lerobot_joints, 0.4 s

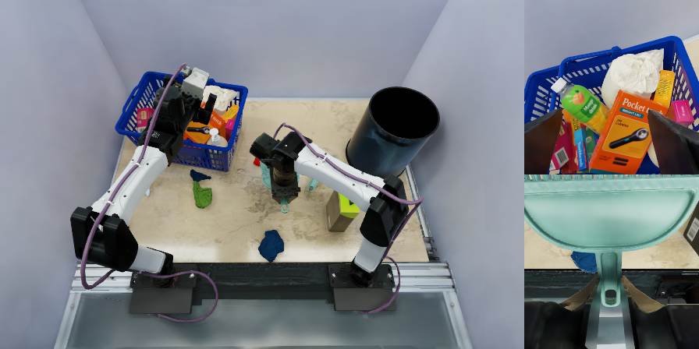R joints 50 101 93 -78 8 46, 199 -62 173, 14 -4 -99, 7 -100 4, 21. L joints -16 82 72 -2 -7 18, 457 210 326, 96 -14 -22, -21 -92 -33, 89. Camera -163 9 978, 48 -1 -88, 0 -100 1
{"right_j1.pos": 50.3, "right_j2.pos": 101.1, "right_j3.pos": 93.0, "right_j4.pos": -78.0, "right_j5.pos": 8.1, "right_j6.pos": 46.1, "right_grip.pos": 24, "left_j1.pos": -15.8, "left_j2.pos": 82.3, "left_j3.pos": 71.8, "left_j4.pos": -2.1, "left_j5.pos": -7.4, "left_j6.pos": 18.1, "left_grip.pos": 100}

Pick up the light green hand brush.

{"right_j1.pos": 56.2, "right_j2.pos": 106.5, "right_j3.pos": 94.9, "right_j4.pos": -72.7, "right_j5.pos": 10.1, "right_j6.pos": 58.3, "right_grip.pos": 0, "left_j1.pos": -15.8, "left_j2.pos": 82.3, "left_j3.pos": 71.8, "left_j4.pos": -2.1, "left_j5.pos": -7.4, "left_j6.pos": 18.1, "left_grip.pos": 100}
